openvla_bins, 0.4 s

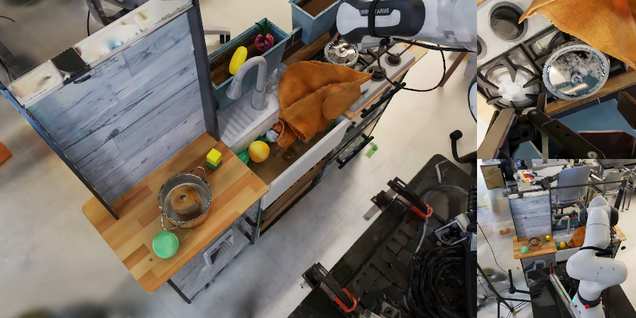R 308 -333 1076, -6 17 98, -97 21 -10, 82. Camera 944, 0 -45 -89

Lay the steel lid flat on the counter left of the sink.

128 128 128 128 128 128 235
